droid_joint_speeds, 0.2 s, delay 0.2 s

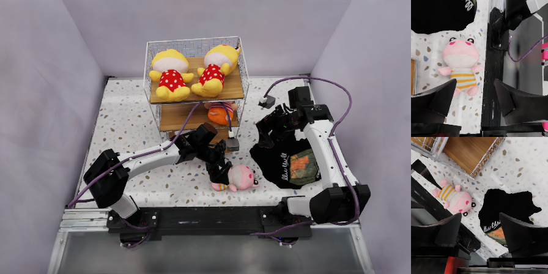R joints 3 76 75 -66 -27 -32, 259 -225 215, 31 48 -82, 68 -71 -16, 88. L joints -53 93 61 -18 39 5, 146 -65 139, -20 -78 -59, -90 -8 42, 88. Camera -150 6 980, 47 0 -88, -1 -100 -1

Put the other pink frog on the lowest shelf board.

[0.00, 0.00, 0.00, 0.00, 0.00, 0.00, 0.00, 0.00, 0.12, 0.03, -0.03, -0.05, 0.15, 0.00]
